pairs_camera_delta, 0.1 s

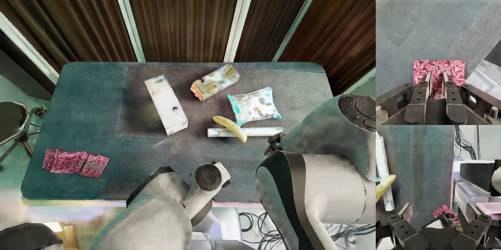R 232 125 562, -1 44 90, 0 90 -44, 85. L 54 258 808, 1 39 92, 56 76 -33, 17. Camera 866, -1 -41 -91

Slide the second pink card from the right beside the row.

L: position x=+0 y=-23 z=+37 rotation rx=-1.3 ry=-0.4 rz=-0.2 grip=+1
